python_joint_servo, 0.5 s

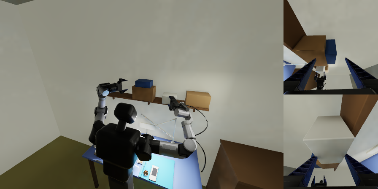R joints -21 -91 -21 -102 -115 31 -15, 520 -304 694, 90 43 -1, -1 0 -100, 87. L joints -88 56 12 -104 60 89 -20, 475 171 834, 91 -42 0, 1 0 100, 103. Camera -552 -384 1150, 88 32 -35, 34 -94 0
right.servo_j([-0.362, -1.593, -0.375, -1.780, -2.014, 0.537, -0.254])
right.gripper.move(0.087)
left.servo_j([-1.533, 0.977, 0.206, -1.818, 1.040, 1.547, -0.343])
left.gripper.move(0.103)

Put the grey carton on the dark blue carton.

right.servo_j([-0.400, -1.618, -0.355, -1.758, -2.032, 0.538, -0.245])
right.gripper.move(0.072)
